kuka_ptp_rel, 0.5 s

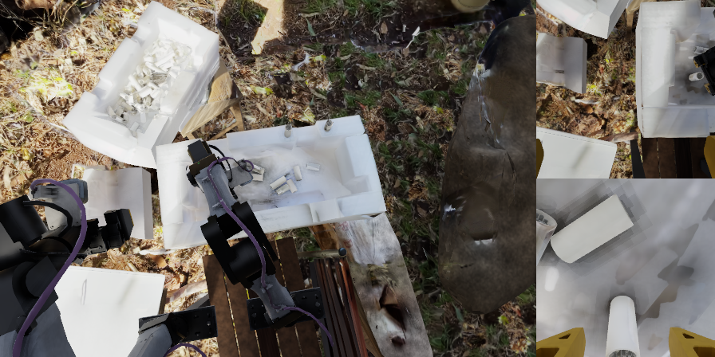R joints 20 124 82 -50 0 87, 360 -19 52, -3 -1 -100, -92 -39 4, 46. L joints 12 77 98 -84 6 11, 275 194 385, 47 0 -88, 0 -100 0, 93. Camera 167 -130 973, 23 -3 -97, -16 -99 0

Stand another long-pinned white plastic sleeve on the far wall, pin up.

R: PTP_REL {A1 -16.10, A2 1.45, A3 0.52, A4 0.25, A5 6.69, A6 -16.42}
R: GRIP(47.1)
